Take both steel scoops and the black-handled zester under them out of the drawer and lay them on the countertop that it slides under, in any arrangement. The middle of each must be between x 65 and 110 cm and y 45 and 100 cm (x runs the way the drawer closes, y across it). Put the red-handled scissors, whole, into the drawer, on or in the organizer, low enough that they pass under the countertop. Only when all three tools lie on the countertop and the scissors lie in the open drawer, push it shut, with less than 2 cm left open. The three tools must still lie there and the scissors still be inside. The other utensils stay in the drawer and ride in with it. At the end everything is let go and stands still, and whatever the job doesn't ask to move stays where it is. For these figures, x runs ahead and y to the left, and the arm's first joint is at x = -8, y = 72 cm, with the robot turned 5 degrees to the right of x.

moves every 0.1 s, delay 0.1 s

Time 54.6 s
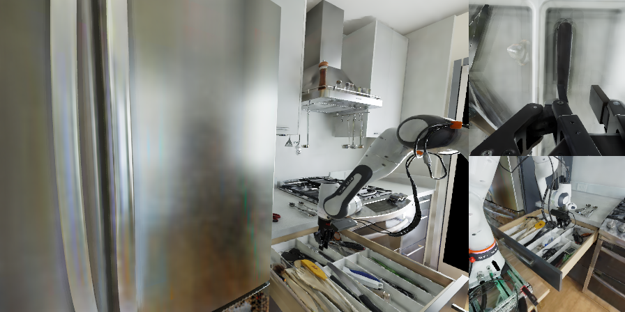C505 R617639462498600502409499458030e654493384

R499500502
hold
hold
R499502500
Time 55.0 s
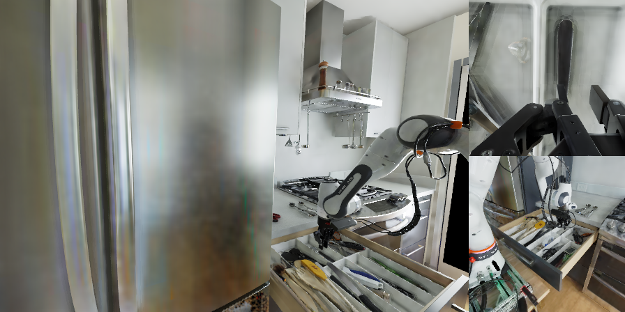C505 R617639462498600502409499458030e654494384

R499502500
R499502500
R500502500
R500502500
R500502500
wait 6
R501502502501500498500
R502505502501500496500
R504513503502500491500
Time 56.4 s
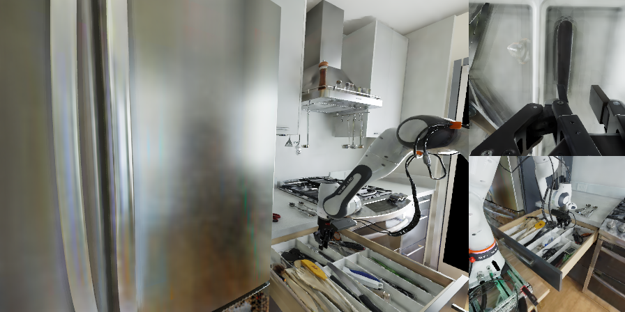C505 R617639462499600502409499458030e653494384

R507521504503501487500
R507527504503501487500
R506530504503501490500
R506525505502501493500
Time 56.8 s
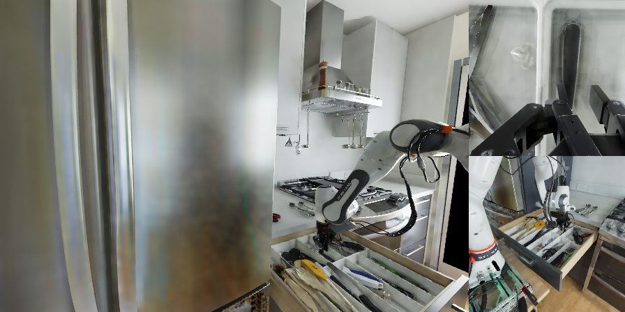C505 R618646461508600503409509458030e649497386

R507520507502501495500
R505512508502500497500
R504507507503500498500
R502504506503500498500
